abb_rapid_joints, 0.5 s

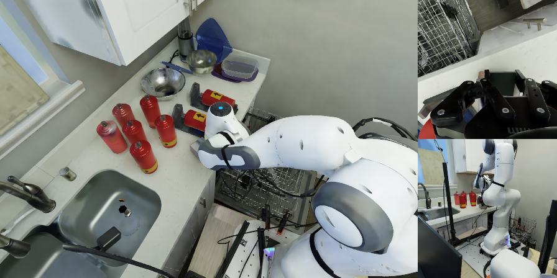R joints 60 -3 3 -141 1 144 -4, 443 -225 57, 8 -3 -100, 38 93 1, 45. Camera 249 197 878, 25 -50 -83, -89 -45 0
MoveAbsJ [60.3,-2.7,2.5,-140.8,0.7,144.0,-4.4], vmax, fine, tool0;
g_MoveTo 45.2;

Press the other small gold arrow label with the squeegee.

MoveAbsJ [60.2,-3.3,2.5,-140.4,1.0,142.7,-4.7], vmax, fine, tool0;
g_MoveTo 66.3;
